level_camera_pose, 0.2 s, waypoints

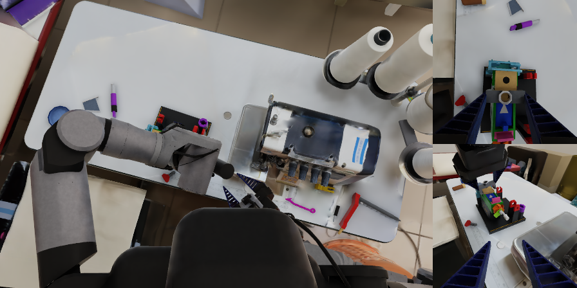R 44 1019 81, -62 36 70, 72 -9 69, 50. L -152 1029 200, -46 82 35, 30 -22 93, 58. Camera 1159, 0 98 18, 100 0 0
R511755270438536570572491569050 L462757300454582535530478593058

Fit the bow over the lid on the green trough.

R511755270438536570572491569051 L462758300453582531531482593017
